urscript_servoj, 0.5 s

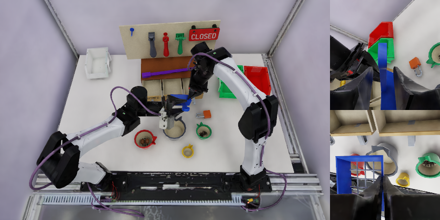R joints 26 113 113 -74 -12 38, 334 -69 184, 12 31 -94, -13 -94 -32, 3. L joints -40 78 45 23 47 58, 250 -36 245, 5 -99 -11, -64 5 -76, 30. Camera -166 14 957, 49 3 -87, 1 -100 -3
servoj([0.4579, 1.9797, 1.9680, -1.2951, -0.2136, 0.6557]) # right
rq_move(246) # right
servoj([-0.6949, 1.3544, 0.7883, 0.4009, 0.8144, 1.0109]) # left
rq_move(165) # left

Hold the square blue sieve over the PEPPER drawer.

rq_move(255) # right
servoj([-0.6949, 1.3557, 0.7883, 0.4034, 0.8111, 1.0091]) # left
rq_move(255) # left
